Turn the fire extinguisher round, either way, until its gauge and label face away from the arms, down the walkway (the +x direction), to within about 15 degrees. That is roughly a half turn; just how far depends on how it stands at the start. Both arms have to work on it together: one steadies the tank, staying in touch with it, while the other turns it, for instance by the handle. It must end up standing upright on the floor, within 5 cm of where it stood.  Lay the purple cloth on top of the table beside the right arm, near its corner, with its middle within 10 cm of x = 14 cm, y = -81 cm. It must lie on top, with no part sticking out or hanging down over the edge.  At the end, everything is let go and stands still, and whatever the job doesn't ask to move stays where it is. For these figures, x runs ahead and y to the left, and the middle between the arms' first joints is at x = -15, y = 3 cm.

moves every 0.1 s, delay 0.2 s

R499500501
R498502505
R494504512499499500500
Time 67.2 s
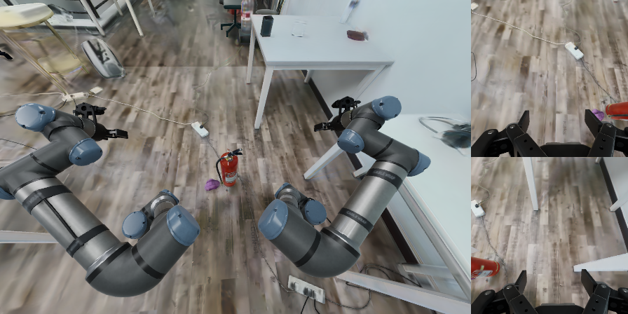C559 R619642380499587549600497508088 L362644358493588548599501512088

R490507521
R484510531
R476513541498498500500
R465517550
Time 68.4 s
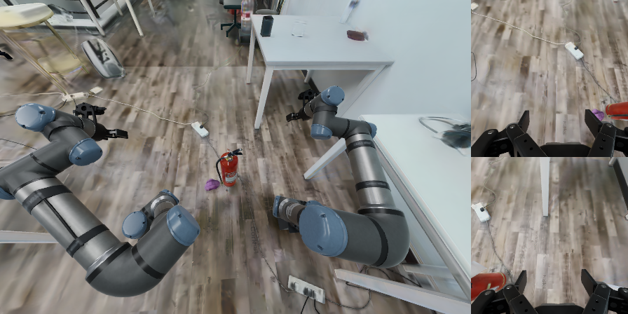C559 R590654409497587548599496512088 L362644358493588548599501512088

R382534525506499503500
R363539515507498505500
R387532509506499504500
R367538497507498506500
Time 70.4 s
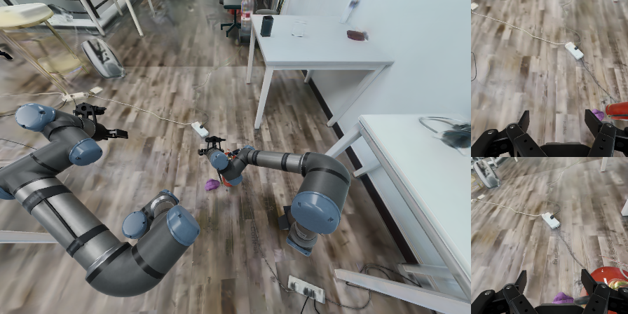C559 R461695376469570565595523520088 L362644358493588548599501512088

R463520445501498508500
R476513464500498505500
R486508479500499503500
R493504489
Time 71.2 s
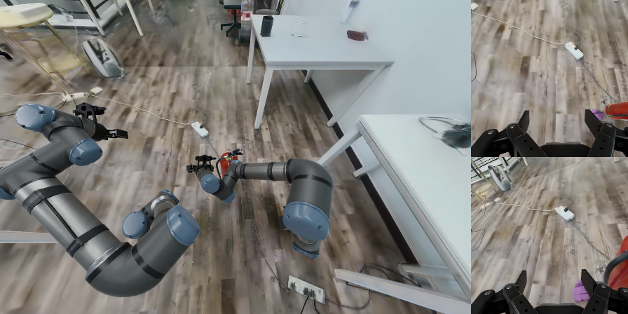C559 R447702355461565565592532523088 L362644358493588548599501512088

R496528503499504497500
R493559507497509494500
R492595509496514490500
R494630510496518487500
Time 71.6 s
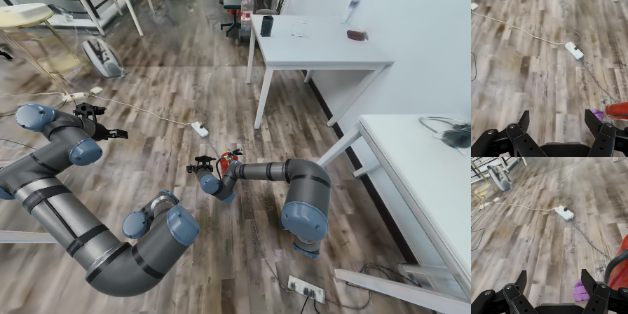C559 R446705355462566565592532522088 L362644358493588548599501512088

R497611507497515488500
R503630505498517486500
R511645502500518485500
R511618500500515488500
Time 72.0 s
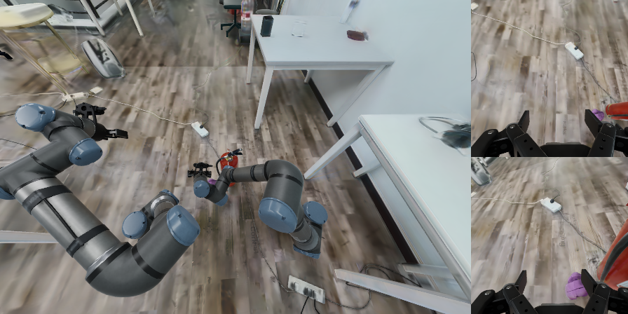C559 R444730357477571567597523509088 L362644358493588548599501512088

R519631497502516486500
R527634494504516486500
R523606494504512489500
R528606492505512489500
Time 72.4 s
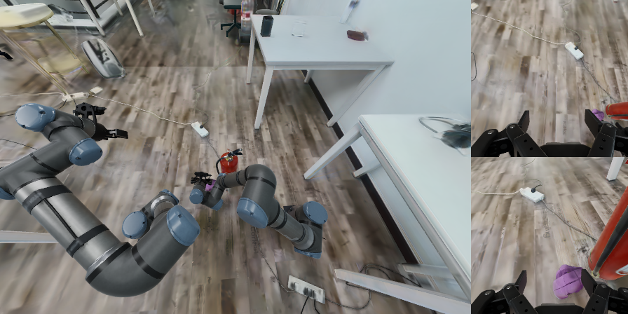C559 R447761358494572569599513496088 L362644358493588548599501512088

R529594492505510490500
R526578493504508492500
R519555495503505494500
R512534497502503496500
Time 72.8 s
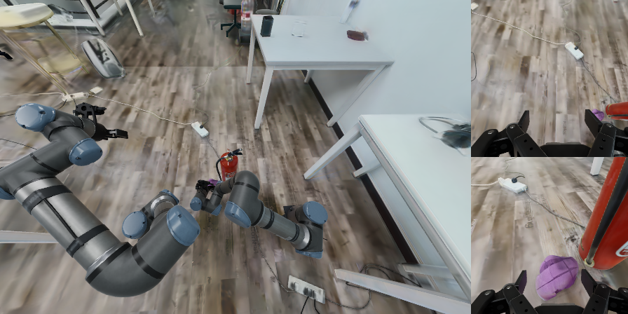C559 R453787356508569572599504486088 L362644358493588548599501512088

R507518498
R504508499
R502504500
R501502500
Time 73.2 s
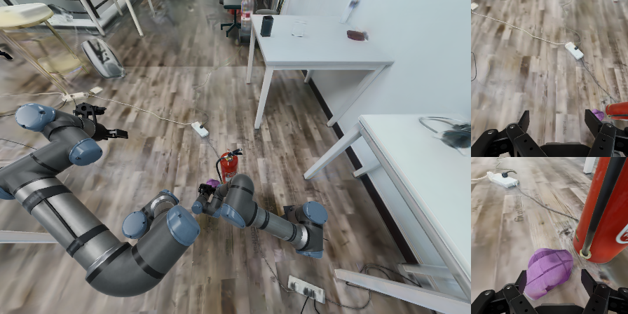C559 R456798355513567573598501482088 L362644358493588548599501512088

hold
hold
hold
hold
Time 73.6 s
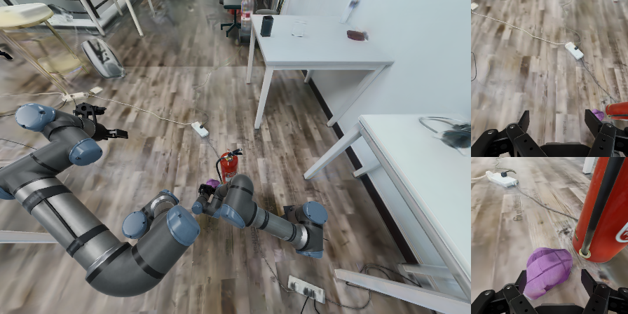C559 R457799355513567573598500482088 L362644358493588548599501512088

hold
R499504503
R498509506
R498515509
R497518511
R497520512
R497521512
R497522512
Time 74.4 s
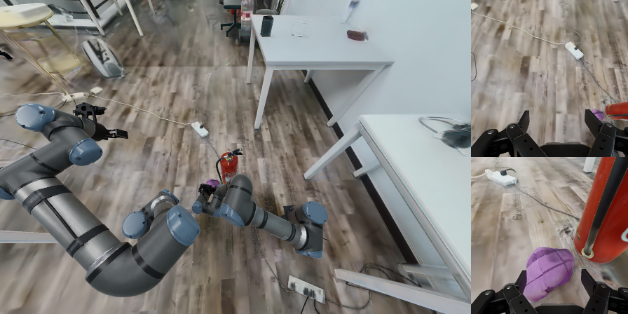C559 R456802357513567573598500482088 L362644358493588548599501512088

R497520511
R498520511
R499520510
R499521511
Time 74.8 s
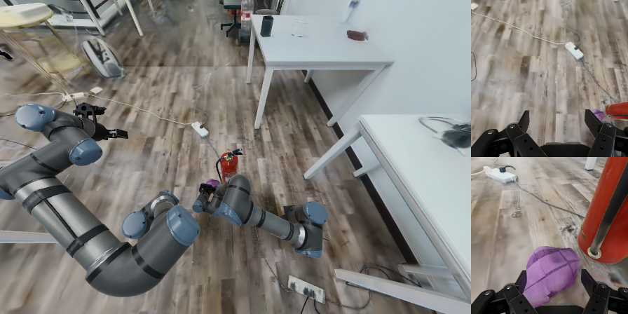C559 R456807359513567573598500482088 L362644358493588548599501512088

R500521511
R500520510
R500520510
R501521510
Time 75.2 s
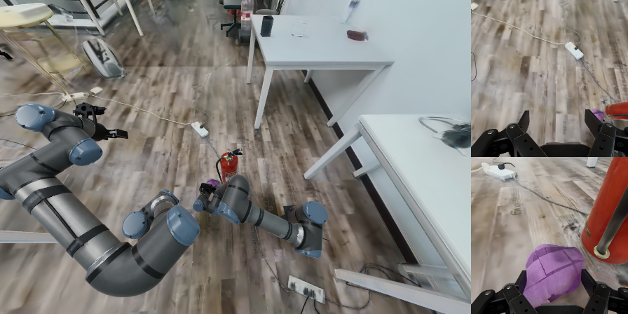C559 R455811362513567573598500482088 L362644358493588548599501512088

R501522511
R502522510
R502516508
R502511505
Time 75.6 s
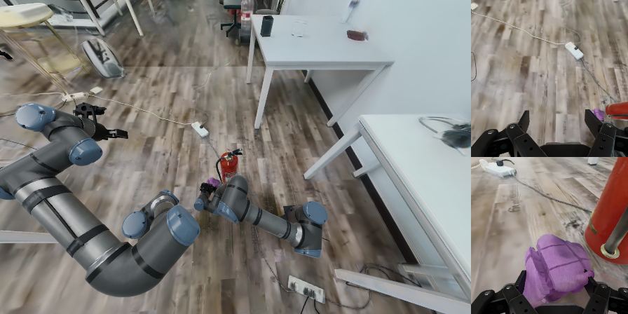C559 R455816364513567573598500482088 L362644358493588548599501512088

R501506503499500500460
R500504502499500500460
R500502501499500500460
hold
